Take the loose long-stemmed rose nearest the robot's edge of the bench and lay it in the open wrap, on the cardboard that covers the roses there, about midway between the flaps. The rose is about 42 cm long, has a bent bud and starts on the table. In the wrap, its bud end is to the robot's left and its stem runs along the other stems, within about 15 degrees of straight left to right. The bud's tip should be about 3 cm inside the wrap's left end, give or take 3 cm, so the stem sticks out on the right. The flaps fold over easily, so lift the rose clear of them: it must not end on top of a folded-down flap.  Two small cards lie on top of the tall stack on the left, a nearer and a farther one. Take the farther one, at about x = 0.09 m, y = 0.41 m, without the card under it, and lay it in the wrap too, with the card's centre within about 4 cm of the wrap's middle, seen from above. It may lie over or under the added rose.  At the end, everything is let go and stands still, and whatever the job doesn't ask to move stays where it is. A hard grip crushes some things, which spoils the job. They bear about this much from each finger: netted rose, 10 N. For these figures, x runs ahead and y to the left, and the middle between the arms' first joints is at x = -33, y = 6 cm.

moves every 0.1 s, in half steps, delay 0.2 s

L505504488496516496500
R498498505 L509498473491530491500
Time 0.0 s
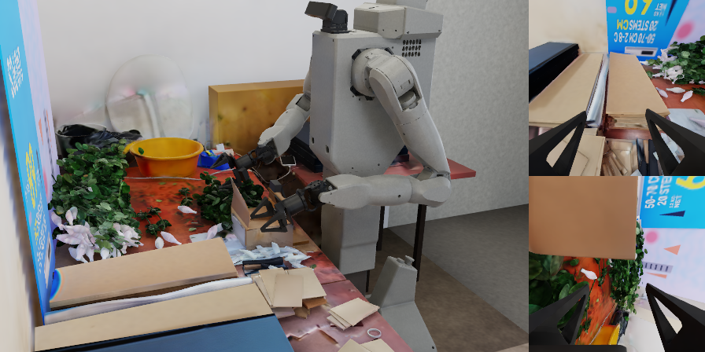C520 R452685753412537469465407488089e549644864 L494680638411534469466497594090e643673693

R498498505 L513502455486536489500
R498498505 L512500456484534490500
L504498478490526494500
L506496477490526494500
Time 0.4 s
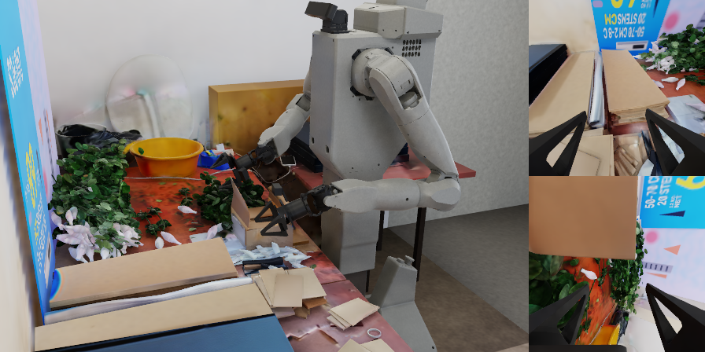C520 R452685753412537469465407488089e549644864 L497682632409538486486503599090e647671679

L509498473491532491500
L512500465487538488500
L511498454484536490500
L510500462486540489500
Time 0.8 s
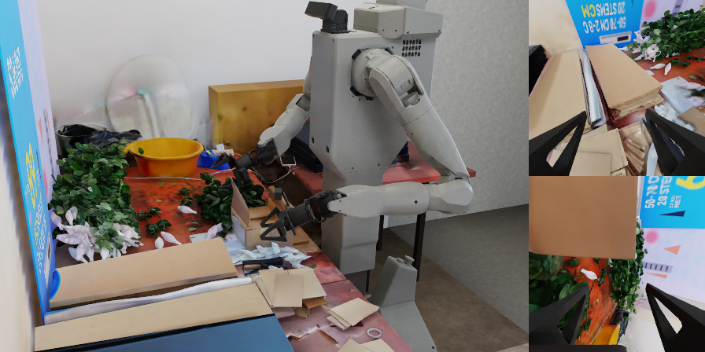C520 R452685753412537469465407488089e549644864 L499684629410544503507508599090e651667661

L510502462486540489500
L510500462486540489500
L507496456486538489500
L508496458487538491500
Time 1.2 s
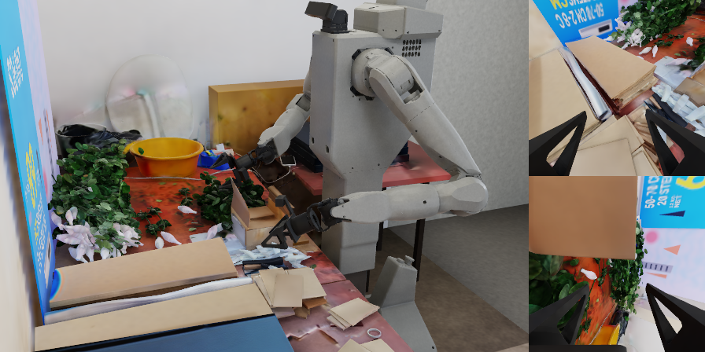C520 R452685753412537469465407488089e549644864 L503688623418552524534512593090e652659640

L506496459487538491500
L507500461487536491500
L505498462487536491500
L506498463487538491500
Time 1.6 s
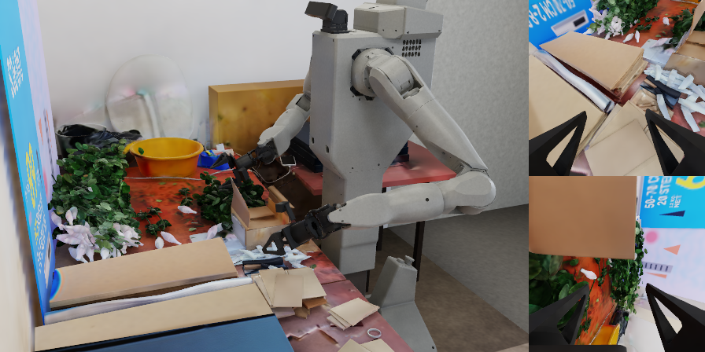C520 R452685753412537469465407488089e549644864 L506690616431560540559514580090e649649622

L505496460487538491500
L503494456487536491500
L503494456487536491500
L504494458485536492500
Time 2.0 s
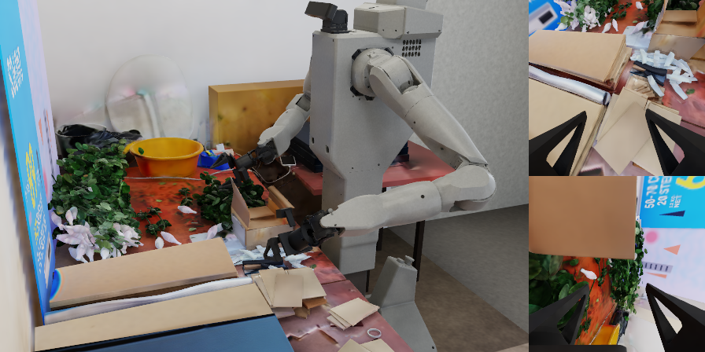C520 R452685753412537469465407488089e549644864 L510693611449567553579512560090e642641609

L503492456486536494500
L503492456487536493500
L500492455487536493500
L498492456487536493500
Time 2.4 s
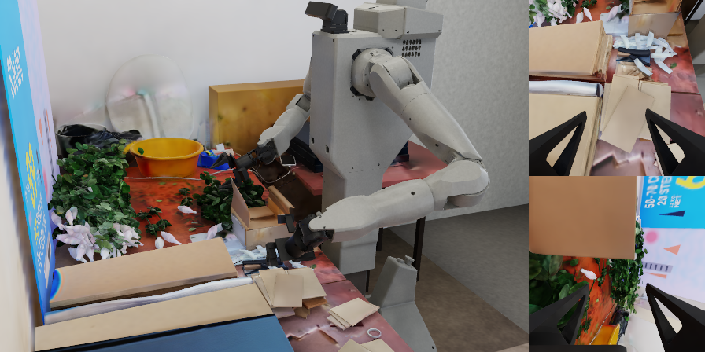C520 R452685753412537469465407488089e549644864 L514696605469574560593509536090e633636600

L497492454487536493500
L497506454487534493500
L498518456487534493500
L493506472492520497500e464478478
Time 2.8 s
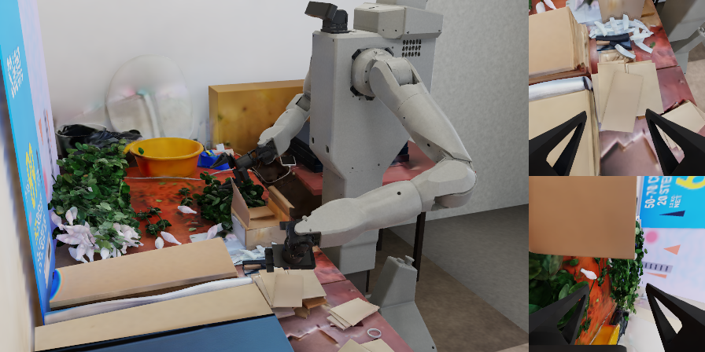C520 R452685753412537469465407488089e549644864 L517699597492580560600502510090e624634596

L484510490497508504500e479478481
L490510485495506503500
L494514479494506501500
L493514490
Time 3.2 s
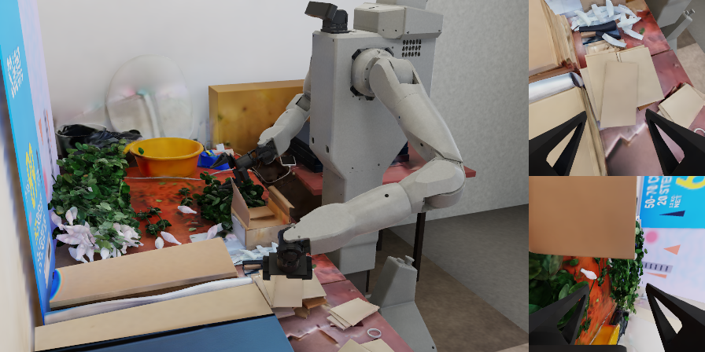C520 R452685753412537469465407488089e549644864 L517705595500582558600501499090e617634594

L492512497498504501500e487488491
L495510498e488482486
L493500490
L490492480497502504500
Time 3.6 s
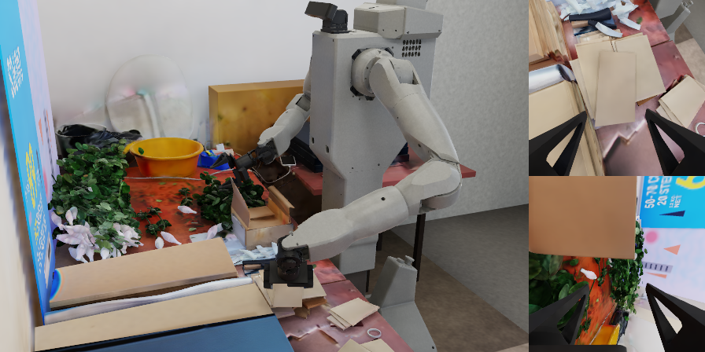C520 R452685753412537469465407488089e549644864 L519711595504582557600498496090e616634594

L491498487
L492504493498504501500e488488490
L494500496e490486489
L490488494
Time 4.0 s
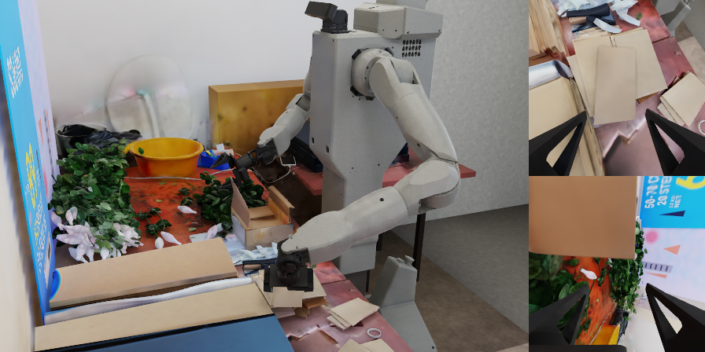C520 R452685753412537469465407488089e549644864 L519713593505582557600498495090e614634593

L487480488
L491484491
L495488494
L496490496
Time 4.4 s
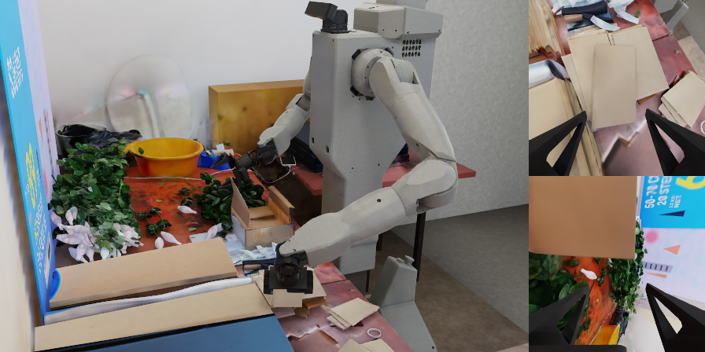C520 R452685753412537469465407488089e549644864 L518713593505582557600498494090e613633593

L496494497
L497496499
hold
hold
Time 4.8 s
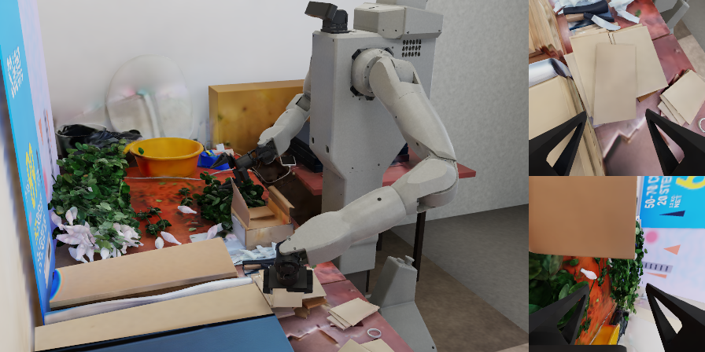C520 R452685753412537469465407488089e549644864 L518712593505583556600498494090e613632592

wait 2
L498506501
L498512501
L499518503
L499518503
L498520505e493498499
L499520507e492498497
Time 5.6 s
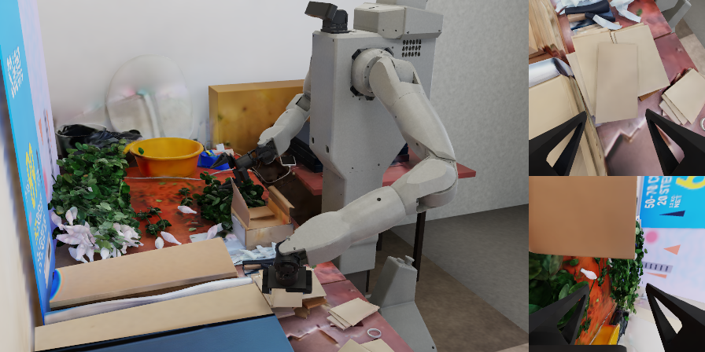C520 R452685753412537469465407488089e549644864 L517713592504583556600499494090e613633592

L498516501
L496512496
L497514499
L498518505
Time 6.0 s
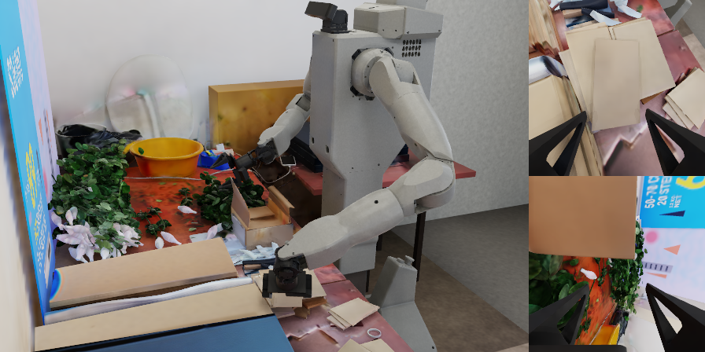C520 R452685753412537469465407488089e549644864 L518717593504583556600499494090e612633593

L498516505
L500514504
L500514504e494496496
L500514504e494496496
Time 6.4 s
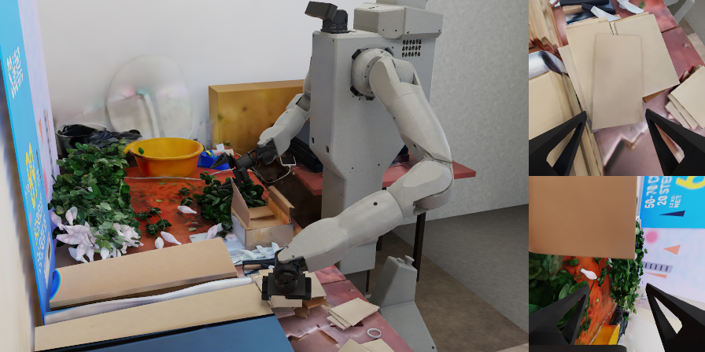C520 R452685753412537469465407488089e549644864 L517718593504583556600499494090e611634593

L499510498
L501512497
L501514502
L500510504
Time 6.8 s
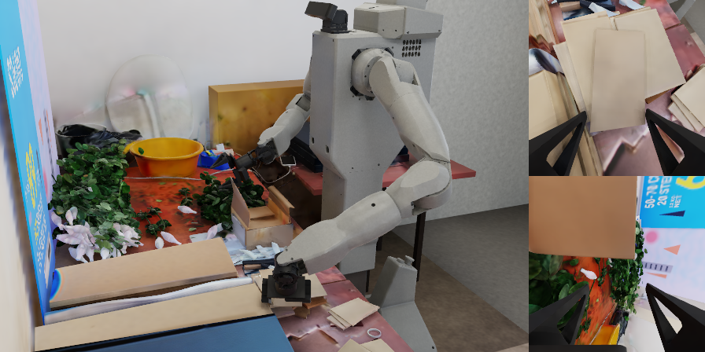C520 R452685753412537469465407488089e549644864 L517721593504583556600499494090e610634593

L500500500
hold
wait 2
L501504502500500500487
L501502502500500500487
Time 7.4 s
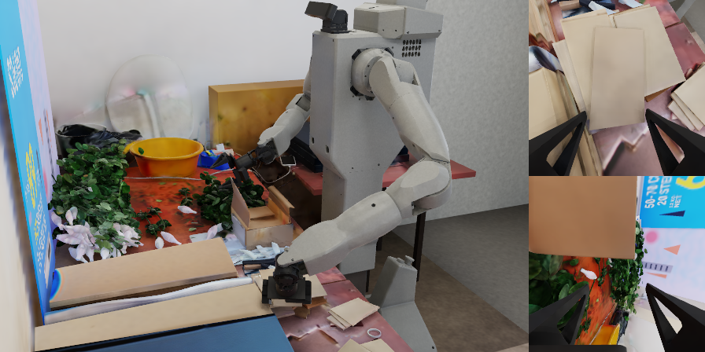C520 R452685753412537469465407488089e549644864 L517721592504583556600500494090e610634593

L501502502500500500494
hold
hold
L500502500500500500495
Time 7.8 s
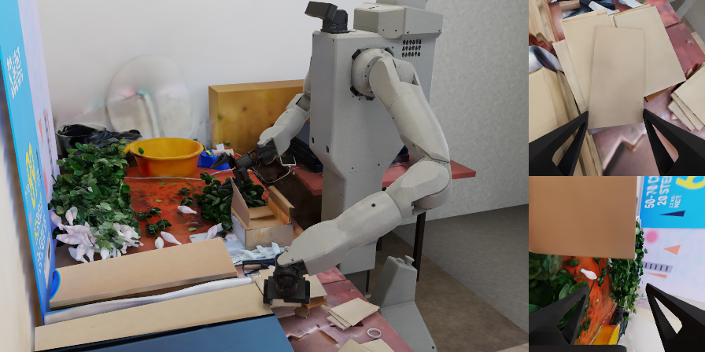C520 R452685753412537469465407488089e549644864 L517721592504583556600500494082e610633592

L500500500500500500506
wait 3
L499476503
L498450505
L498434505
L500432496
L504460494
L503486496
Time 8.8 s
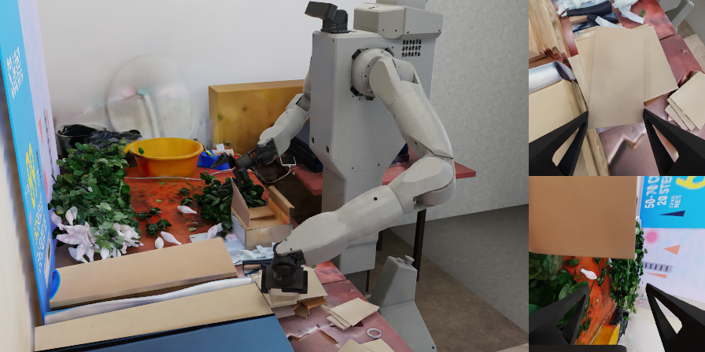C520 R452685753412537469465407488089e549644864 L515710594503582557600501494082e612630591

hold
hold
hold
hold
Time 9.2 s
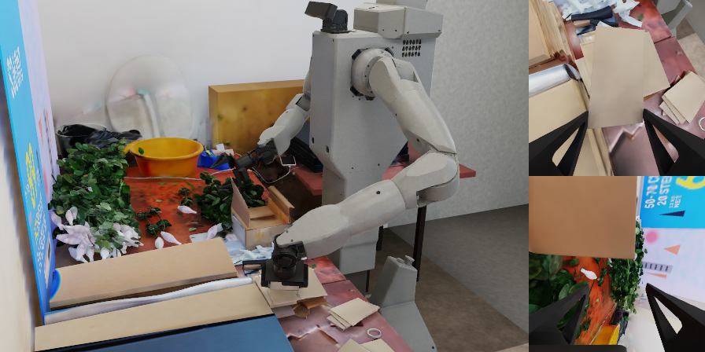C520 R452685753412537469465407488089e549644864 L516708593503583556600501494082e614627589

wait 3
L502498530500494500500
L504494561500490500500
L505492578500490500500
L512496570499490498500
L509494567499488498500
L510492564499488498500
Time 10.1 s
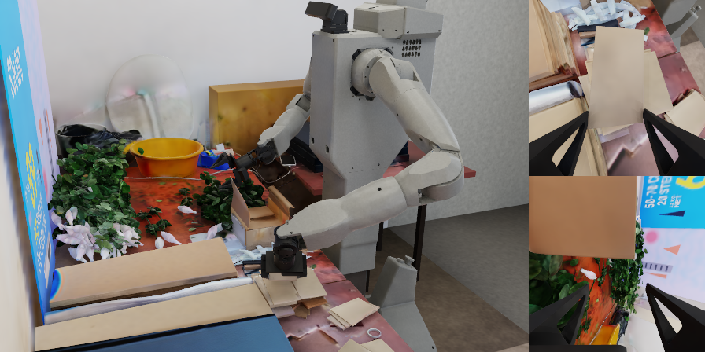C520 R452685753412537469465407488089e549644864 L515707607498583556600500502082e617626589

L507490568500490500500
L505490569500490500500
L507492568500488500500
L507492568500488500500
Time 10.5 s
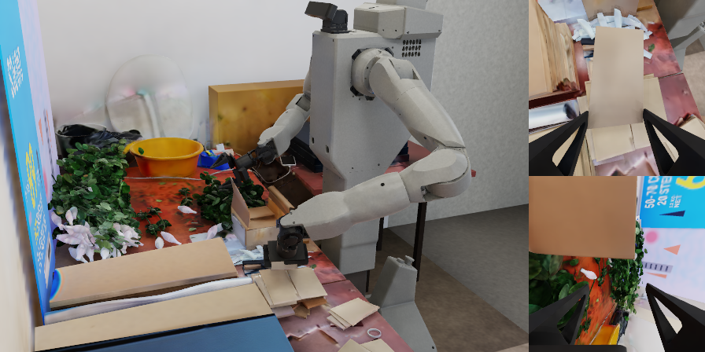C520 R452685753412537469465407488089e549644864 L516705621494583556599500511082e621624589

L508492570500490500500
L505492569500490500500
L504492572500488500500
L504492572500488500500
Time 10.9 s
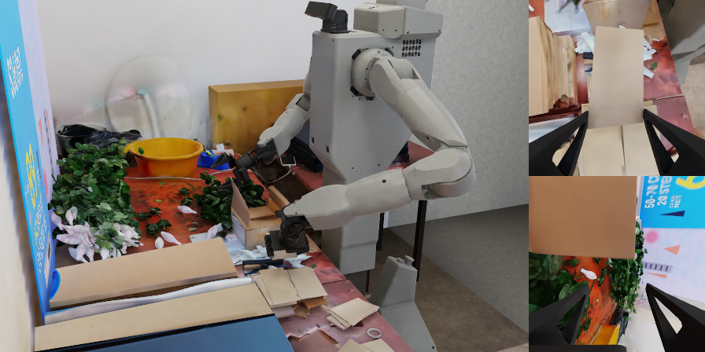C520 R452685753412537469465407488089e549644864 L516704635489583555598500520082e624625590

L503492574500490500500
L498494577500492500500e506536521
L495496576501492502500e502544526
L495498579503492501500
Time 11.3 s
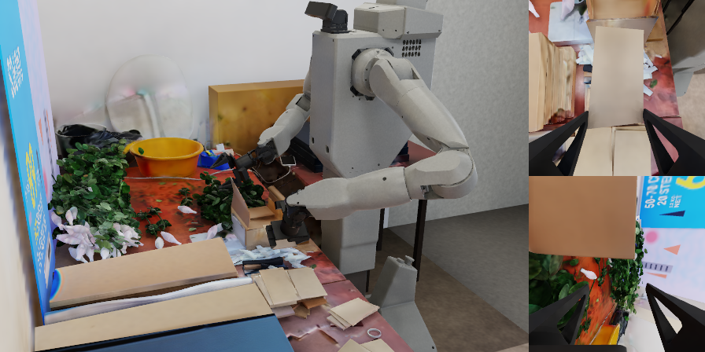C520 R452685753412537469465407488089e549644864 L516702649485584553596499528082e625628592

L491498576
L483500573501496502500
L478498573
L471494572
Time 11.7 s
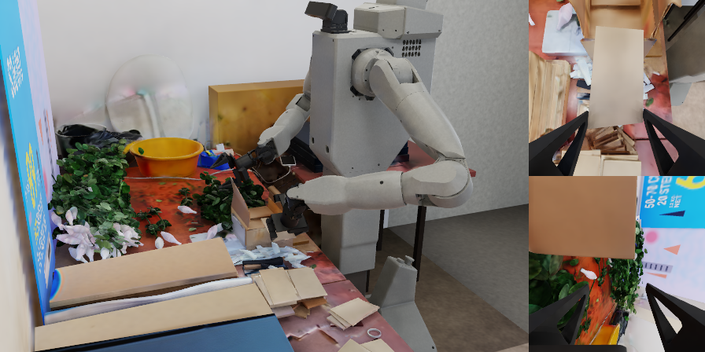C520 R452685753412537469465407488089e549644864 L516704664484583553594497533082e624637597

L468496570499498503500
L468496570
L469498572
L465500569
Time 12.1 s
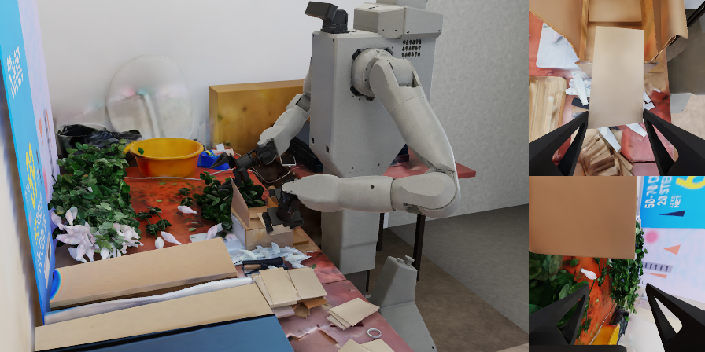C520 R452685753412537469465407488089e549644864 L512704677483584552594497534082e619645603

L467500563
L467504563
L470510560
L474508546
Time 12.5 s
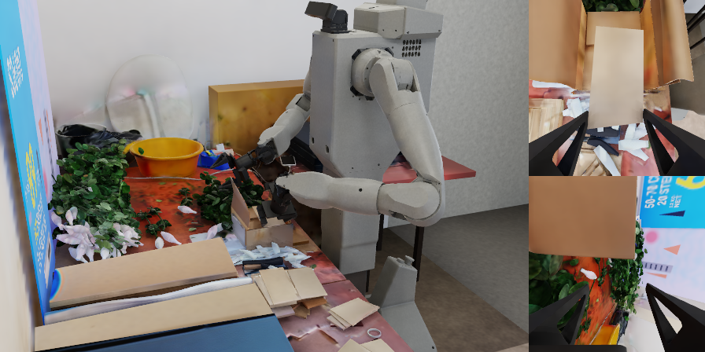C520 R452685753412537469465407488089e549644864 L507705692483583553594498534082e612655611

L477510538e482530536
L479514530e486528534
L485518528
L488512526
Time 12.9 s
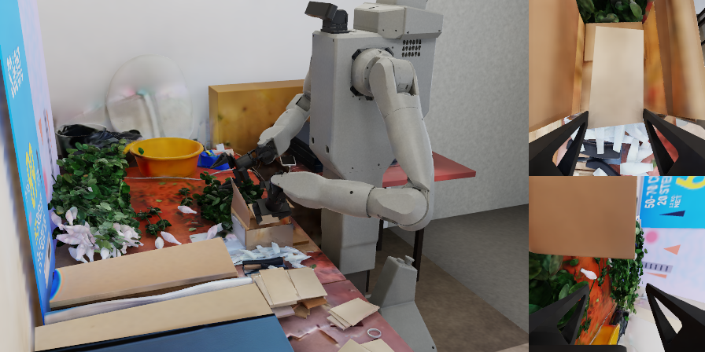C520 R452685753412537469465407488089e549644864 L502707700482583552594500534082e607661618

L493514517
L493514508
L494514505
L494512505
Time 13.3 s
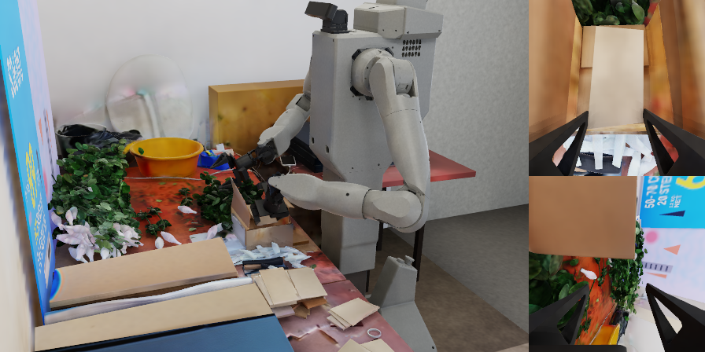C520 R452685753412537469465407488089e549644864 L502710705483583553594498534082e605664621

L494512505
L492512506
L494510505
L496504502e504508512
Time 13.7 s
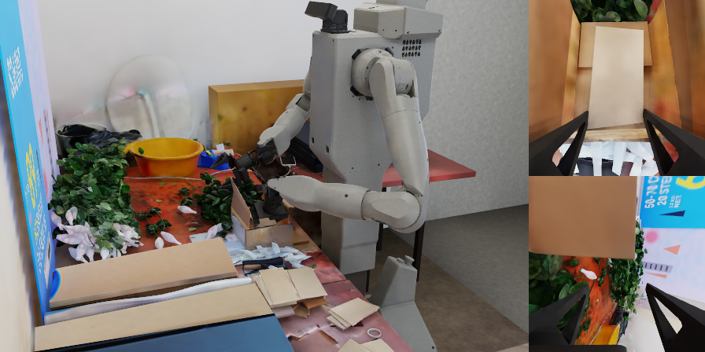C520 R452685753412537469465407488089e549644864 L502713706483583553594498534082e605665623

Le506506508
L496498500
hold
hold
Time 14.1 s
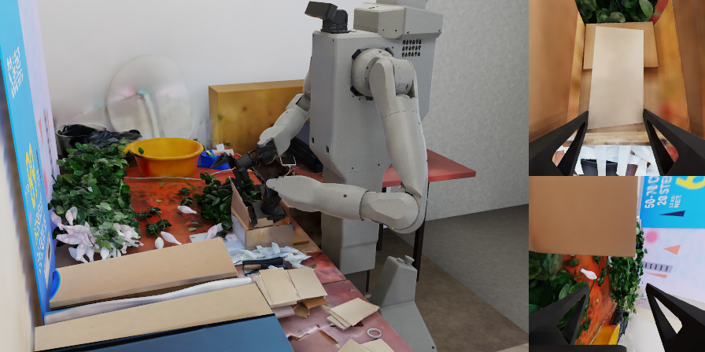C520 R452685753412537469465407488089e549644864 L499712706481583552594500535082e604665624

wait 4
L510502502
L521502505
L518504504500500500514
L508502503500500500507
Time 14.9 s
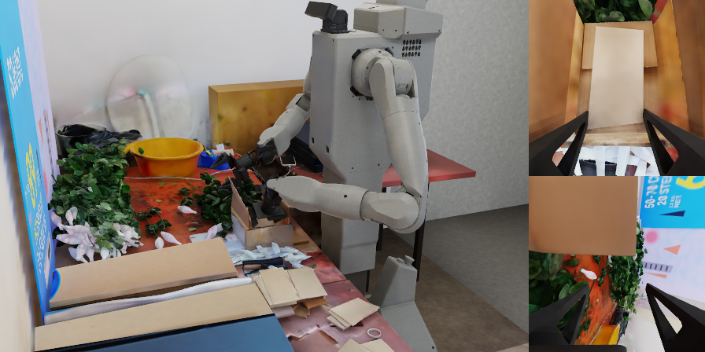C520 R452685753412537469465407488089e549644864 L501713707482583553594499534082e605666625

L500502496498500501505
L499500494
L499500494
L500502496
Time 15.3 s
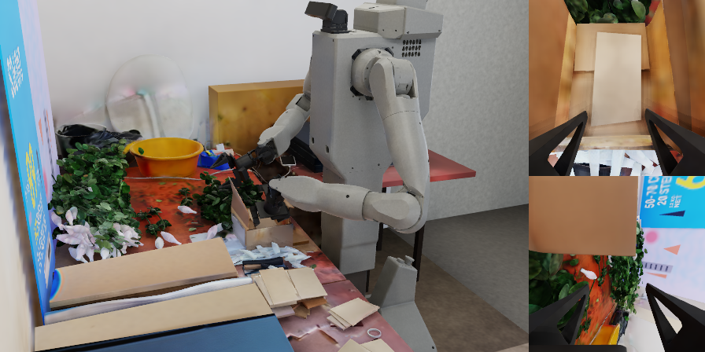C520 R452685753412537469465407488089e549644864 L502713708482583553594499534088e606666625

L505476479
L512452465
L518454442
L523470430
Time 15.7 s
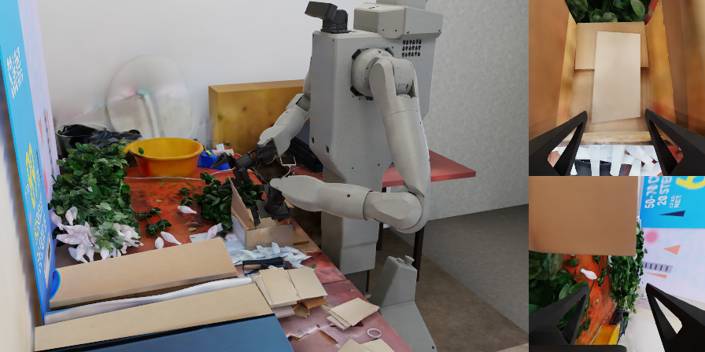C520 R452685753412537469465407488089e549644864 L503709705481583553594500533088e608663622

L529482437
L533480441e542468468
L530472443e538466470
L527470451
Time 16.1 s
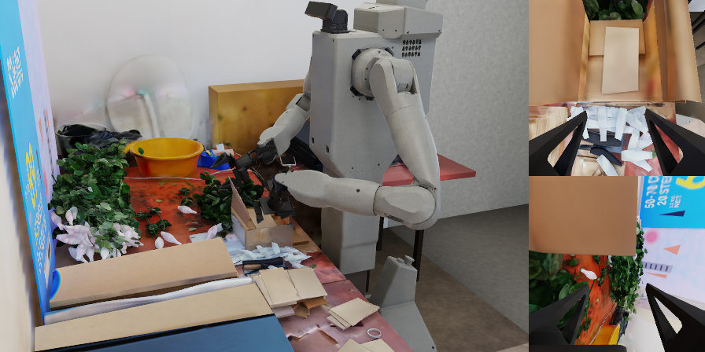C520 R452685753412537469465407488089e549644864 L507703692480583552594501534088e613657614

L521486470
L516458474
L514420470
L508436480
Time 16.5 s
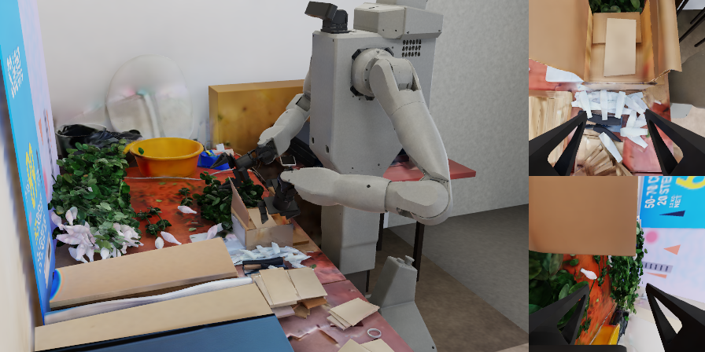C520 R452685753412537469465407488089e549644864 L510698684480583552594501534088e618651609

L504484487
L504506500
L502500504
hold
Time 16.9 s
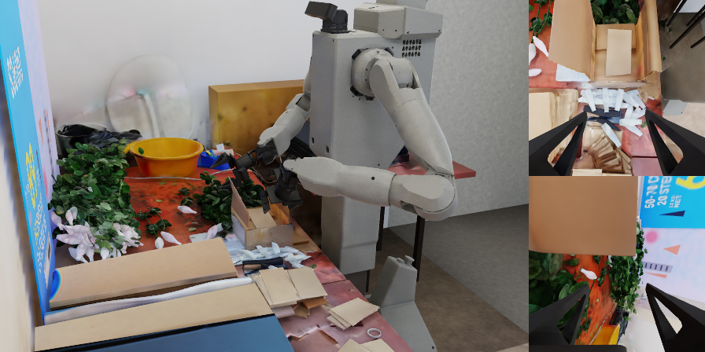C520 R452685753412537469465407488089e549644864 L511688681480583552594501534088e619647605

hold
R487496524499498498500
R474490551
R468486570504496498500
R485498546504496498500
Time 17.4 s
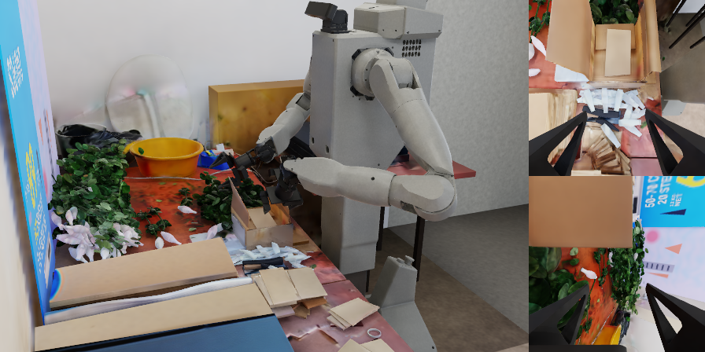C520 R450684755413538469464407489089e549642865 L511688681481583552594501534088e619647605

R486506543504496489500e511472521
R478510551501496479500e507466523
R473508567500498478500
R473518567504496471460
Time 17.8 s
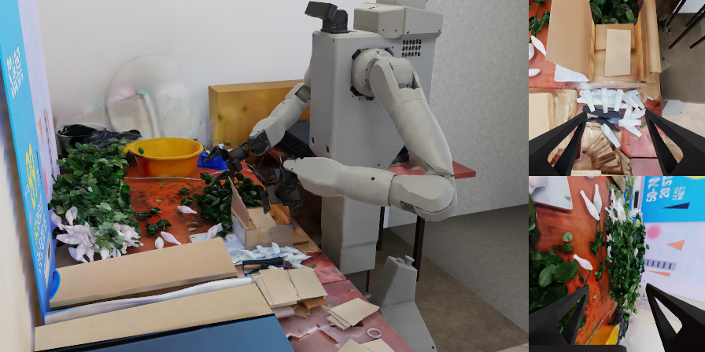C520 R444682767416543467458410488089e548631873 L511688681481583552594501534088e619647605

R471522568505496464460
R483514542503498479460
R481512538503498479470
R485524541501496466486
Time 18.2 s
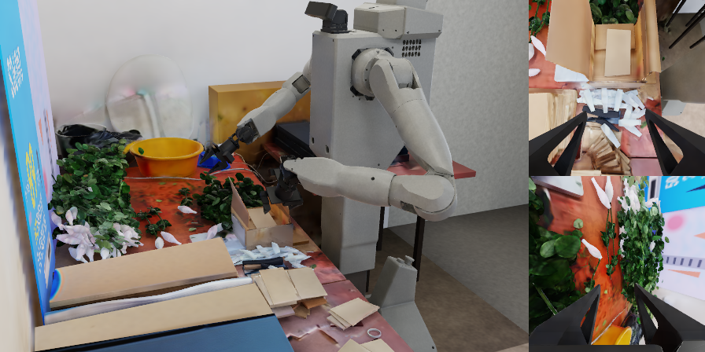C520 R436683780426558466443419486038e544621878 L511688681481583552594501534088e619647605

R471526559504498462500
R456512564505498466500
R461510557502498463500
R459508556502498463500
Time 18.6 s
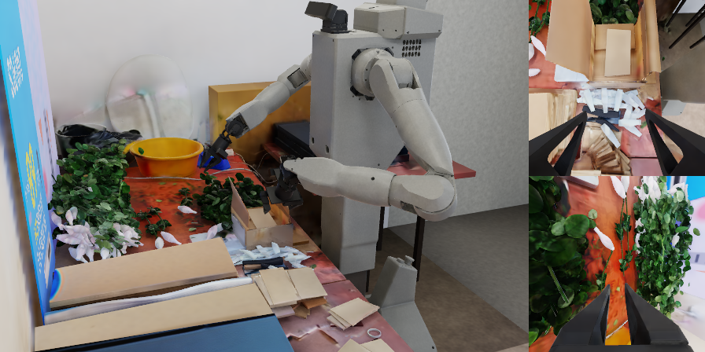C520 R435690789447577465422439484023e538614879 L511688681481583552594501534088e619647605

R459506552503498470500
R468500534502498481500
R470498530501500484500
R478498522499500485500
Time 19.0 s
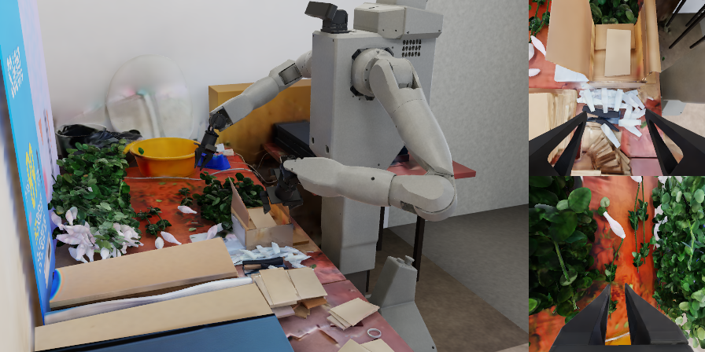C520 R428692799465587466411458483023e531611879 L511688681481583552594501534088e619647605

R476506528500500482500
R475506526500500482500
R470506526498500483500
R473506522498500483500
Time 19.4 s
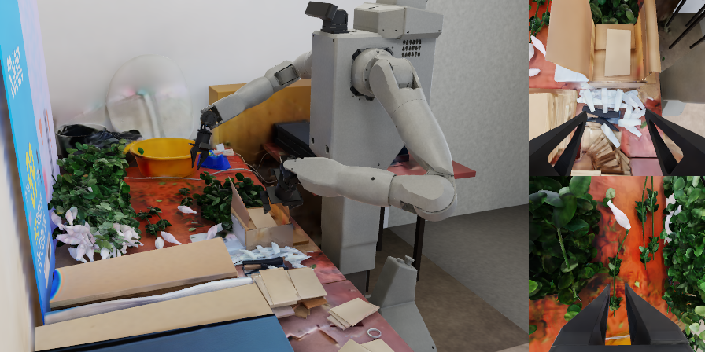C520 R426694805478592466406471481023e527613876 L511688681481583552594501534088e619647605

R474516524498500483500
R475514517498500487500
R474522520500502487500
R480518514500500487500
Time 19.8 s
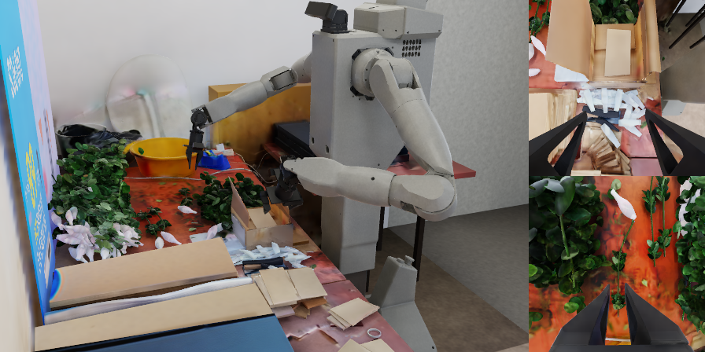C520 R422698811490594466403483481023e523619872 L511688681481583552594501534088e619647605

R478516513497500490500
R478534518498500487500
R477556521500500487500
R476566514498500487500
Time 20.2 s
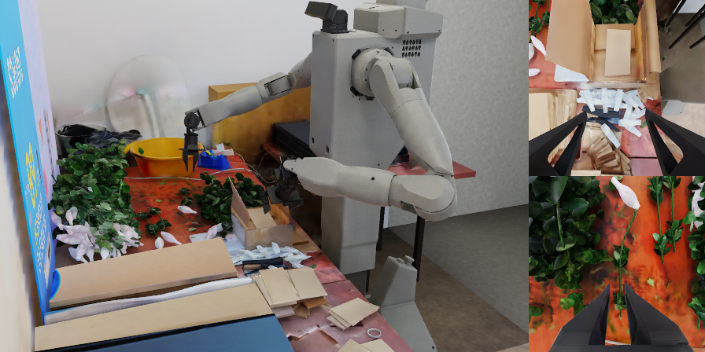C520 R419703815500594466402493480023e519626866 L511688681481583552594501534088e619647605

R483544502498500492500
R485534496
R491532496
R492532502
